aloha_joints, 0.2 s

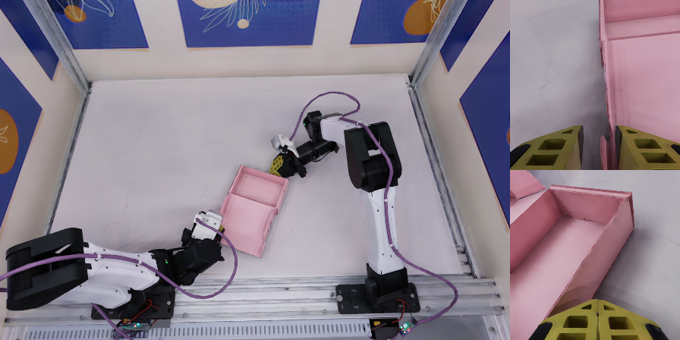R joints 14 137 93 -54 -63 -80, 367 -60 24, -27 85 -45, 95 17 -26, 0. L joints -71 72 9 21 -44 -24, 192 112 48, 83 -27 -48, -37 -92 -13, 25. Camera -178 -5 964, 51 0 -86, -2 -100 -1
[-1.234, 1.249, 0.149, 0.363, -0.774, -0.411, 0.26, 0.241, 2.385, 1.627, -0.935, -1.094, -1.402, 0.00]

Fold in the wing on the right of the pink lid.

[-1.242, 1.331, 0.114, 0.678, -0.848, -0.333, 0.27, 0.241, 2.385, 1.628, -0.935, -1.094, -1.402, 0.00]
